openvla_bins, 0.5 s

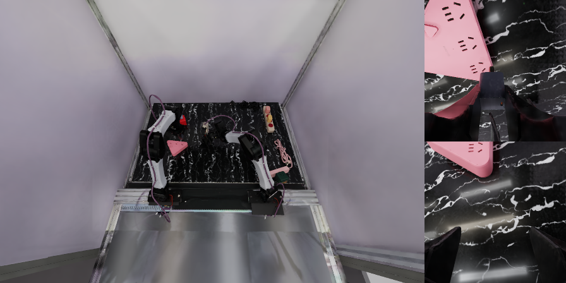R -79 4 1075, -92 19 35, 13 -69 71, 86. L -219 -38 1030, -17 45 88, 38 -79 48, 27. Camera 964, -2 -50 -86

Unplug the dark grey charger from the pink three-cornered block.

174 118 130 130 148 154 254 143 126 133 147 130 158 0
